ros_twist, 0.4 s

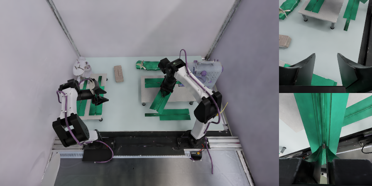R 261 -118 194, 7 3 -100, -48 -88 -6, 8. L 246 246 212, 33 -88 -35, -93 -35 1, 54. Camera -183 19 958, 51 2 -86, 0 -100 -2

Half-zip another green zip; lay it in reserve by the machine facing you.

right_twist: {linear: {x: 0.029, y: -0.027, z: -0.007}, angular: {x: 0.01, y: 0.01, z: -0.71}}
right_gripper: {position: 0.001}
left_twist: {linear: {x: 0.000, y: 0.000, z: 0.000}, angular: {x: 0.00, y: 0.00, z: 0.00}}
left_gripper: {position: 0.054}
